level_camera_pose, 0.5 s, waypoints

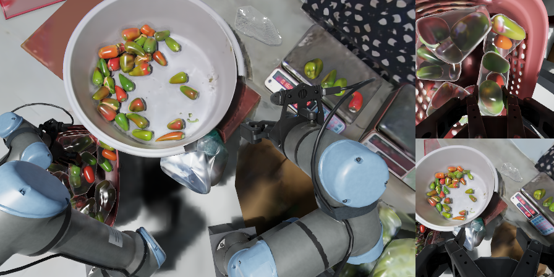R 187 619 159, -10 88 46, 98 1 19, 88. L -396 1124 98, 31 91 -28, 94 -33 -3, 42. Camera 1290, 9 98 18, 100 -9 0
R547655290490588546598501519088 L401781274531591472594467497042

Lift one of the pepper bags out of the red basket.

L396741288519597483588491546002
